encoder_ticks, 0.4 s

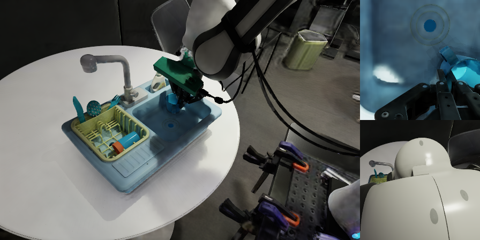R joints -10 20 3 -133 0 161 90, 548 -67 79, 13 0 -99, 98 -12 13, 4. Camera 319 436 547, 29 -65 -70, -86 -49 10
1936,2273,2079,530,2051,3877,3074,4

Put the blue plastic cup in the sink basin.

1947,2268,2065,517,2049,3905,3073,0
